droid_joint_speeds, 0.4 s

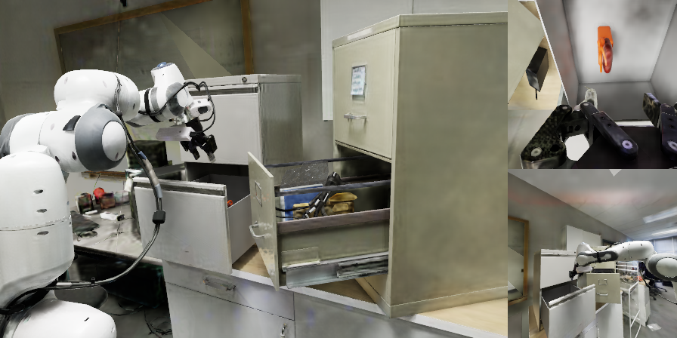R joints 16 7 4 -88 -11 120 22, 670 213 403, 44 2 -90, -3 100 1, 63. Camera -198 -579 634, 80 55 -23, 55 -83 -6

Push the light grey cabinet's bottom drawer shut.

[0.00, -0.45, 0.04, -0.57, -0.16, 0.29, 0.21, 0.41]
